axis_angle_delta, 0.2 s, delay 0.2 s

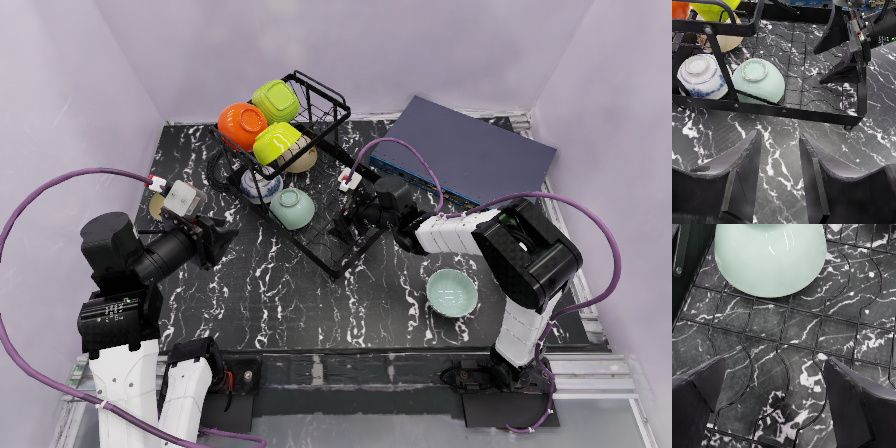R 351 35 78, 43 80 -41, 88 -48 0, 74. L 208 232 286, 79 -55 -27, -57 -82 1, 30. Camera -126 25 850, 51 2 -86, 0 -100 -2

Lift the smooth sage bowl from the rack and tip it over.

right position: 2.6 5.6 3.0; rotation: 0.87 -0.49 0.05 16.7; gripper: 7.4
left gripper: 3.0
